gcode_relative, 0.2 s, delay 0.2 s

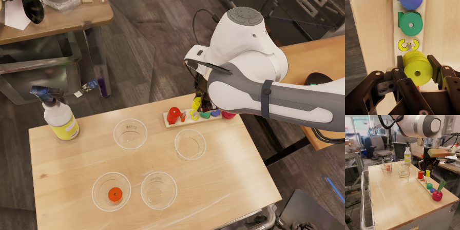R 665 -132 90, -1 0 -100, -86 51 1, 37. Camera 545 269 704, 21 -43 -87, -70 -69 17

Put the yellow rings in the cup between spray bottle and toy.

G91 G1 X16.3 Y54.1 Z-0.7 A0.0 B0.0 C0.0 S0.0
